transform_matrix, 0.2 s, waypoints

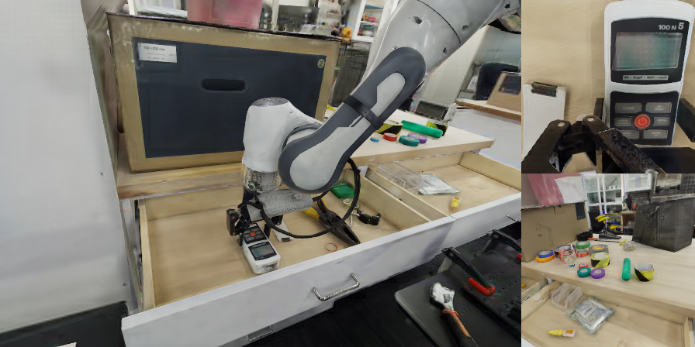R 455 475 -131, 1 0 -100, 2 100 0, 65. Camera 33 705 311, 78 -42 -47, -43 -90 10
matrix: -1.000 0.016 0.006 0.455 0.016 1.000 0.002 0.475 -0.006 0.002 -1.000 -0.131; gripper: 0.065

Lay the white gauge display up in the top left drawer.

matrix: -1.000 0.016 -0.004 0.453 0.016 1.000 -0.001 0.474 0.004 -0.002 -1.000 -0.135; gripper: 0.085
